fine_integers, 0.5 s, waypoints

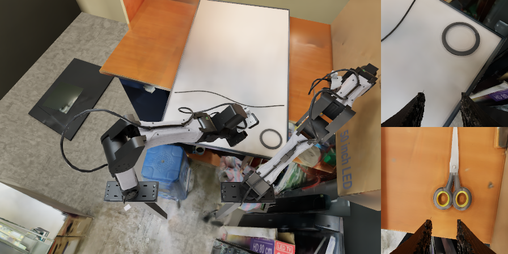R 368 -584 99, 31 -5 -95, -18 -98 0, 28. L 201 -201 147, 30 -63 -72, -90 -43 0, 39. Camera -162 -16 899, 45 1 -89, 1 -100 -1
36828,-58403,9879,30633,-2720,4963,2803,20122,-20121,14730,21887,-13887,8822,3907

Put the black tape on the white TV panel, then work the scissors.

37050,-58444,11819,30478,-2725,5812,2810,20123,-20123,14742,21885,-13887,8835,4022
